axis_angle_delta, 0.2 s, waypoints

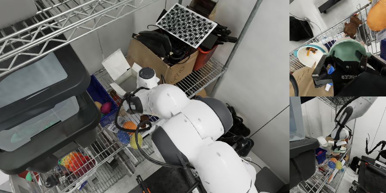R 674 -108 62, 12 -7 -99, 37 93 -2, 83. Camera 181 236 1098, 44 -30 -85, -56 -83 1

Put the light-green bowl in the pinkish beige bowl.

position: 0.7 0.0 -1.3; rotation: 0.66 -0.50 -0.57 0.5; gripper: 8.8
